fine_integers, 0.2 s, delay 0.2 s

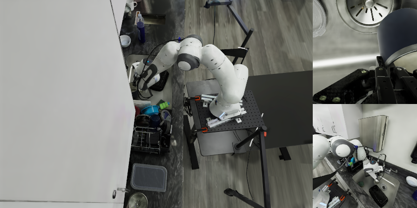R 601 -335 105, 35 -14 -93, 37 93 0, 7. Camera 524 559 1489, -5 -44 -89, -99 12 0
60097,-33540,10498,5129,27105,-1055,720

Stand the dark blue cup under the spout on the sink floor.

60563,-34305,9212,5398,26948,-1089,356
